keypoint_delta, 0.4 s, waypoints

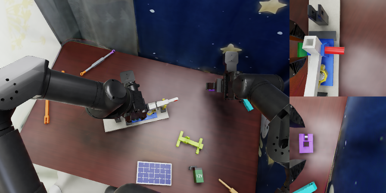R 317 922 400, 1 92 38, 100 0 -2, 60. L -36 889 246, 0 100 0, 97 0 22, 32. Camera 969, 0 93 36, 100 0 0

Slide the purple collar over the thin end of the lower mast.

R500534514504500500496500500 L505488485504500503492500501
